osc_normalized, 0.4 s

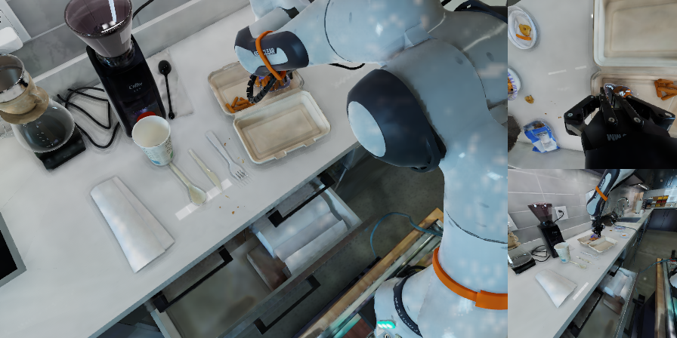R 616 -176 53, -5 -22 -97, 23 95 -23, 10. Camera 149 327 836, 34 -29 -89, -63 -77 0

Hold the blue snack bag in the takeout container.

[-0.012, -0.024, -0.057, 0.168, -0.044, -0.032, 1.00]
